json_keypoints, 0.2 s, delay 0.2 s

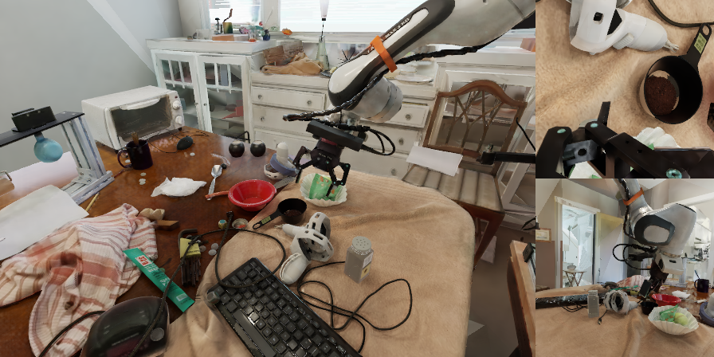R 620 -76 97, 16 45 -88, 97 8 22, 88. Camera 386 536 533, 45 -73 -52, -86 -51 -3
{"arm": {"points": [600.9, -129.0, 203.1, 567.6, -79.8, 85.6, 672.9, -71.4, 109.2]}}

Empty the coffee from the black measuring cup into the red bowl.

{"arm": {"points": [601.4, -126.9, 181.8, 588.1, -73.5, 70.3, 651.0, -68.1, 84.2]}}
